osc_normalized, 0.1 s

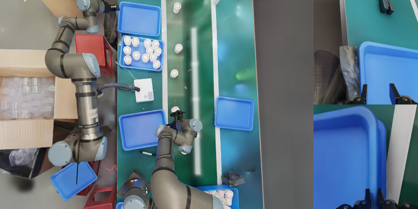R 442 -155 102, -29 27 -92, 67 -63 -40, 13. L 884 662 99, 66 -12 -74, 44 -74 52, 35. Camera 377 51 1242, 12 -5 -99, 62 -78 12

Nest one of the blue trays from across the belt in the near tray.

[-0.003, -0.001, -0.007, 0.000, 0.000, 0.000, 1.00, 0.000, 0.000, 0.000, 0.000, 0.000, 0.000, 0.21]
